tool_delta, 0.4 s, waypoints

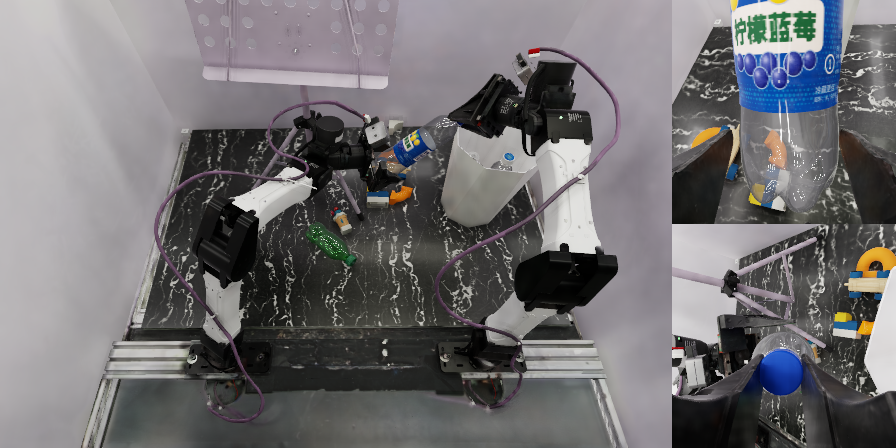R 253 572 607, -52 43 74, 70 71 8, 29. L 124 708 598, 96 17 21, 19 13 -97, 89. Camera 950, -2 86 51, 100 2 0

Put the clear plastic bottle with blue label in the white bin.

R501501499499501498471 L506504472500499500504
